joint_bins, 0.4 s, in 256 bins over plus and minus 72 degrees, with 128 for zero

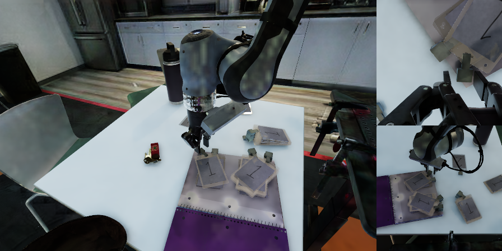R joints 1 48 11 -111 -27 157 56, 573 137 38, 0 -3 -100, 42 91 -2, 35. Camera 403 541 467, 37 -70 -61, -91 -42 -7

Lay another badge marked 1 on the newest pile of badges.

128 128 128 128 128 128 128 104
